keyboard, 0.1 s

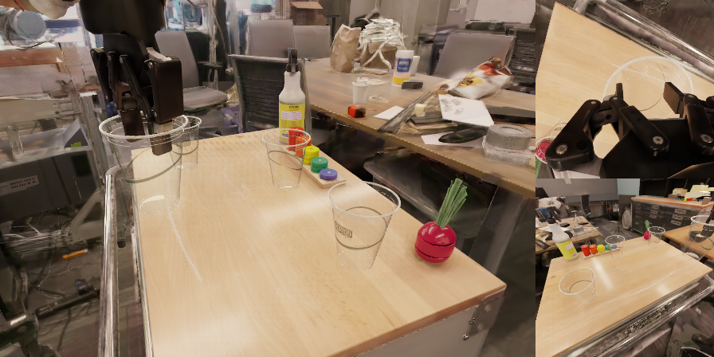R -139 139 366, 0 100 0, -74 0 67, 54. Camera 343, -1 46 89, 100 2 0

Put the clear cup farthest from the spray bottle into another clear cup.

> r1 w2
